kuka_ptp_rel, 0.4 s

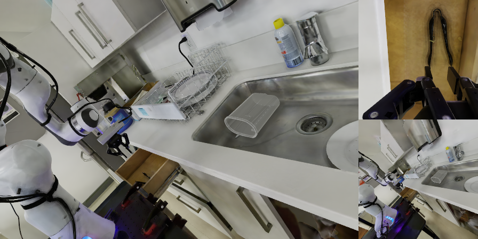R joints 48 21 3 -140 -8 161 -33, 300 378 34, 2 -2 -100, -100 1 -2, 29. Camera 164 -696 443, 38 84 -38, 63 -54 -55

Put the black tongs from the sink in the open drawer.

PTP_REL {A1 -0.45, A2 0.18, A3 0.34, A4 -0.30, A5 0.14, A6 0.80, A7 -0.70}
